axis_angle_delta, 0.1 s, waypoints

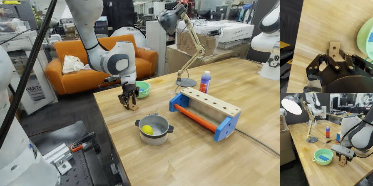R 447 259 12, 0 0 -100, 96 29 0, 53. Camera 160 -330 457, 45 75 -49, 84 -54 -5

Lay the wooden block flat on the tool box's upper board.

position: 0.0 0.0 0.0; rotation: -0.03 -1.00 0.07 0.3; gripper: 5.3
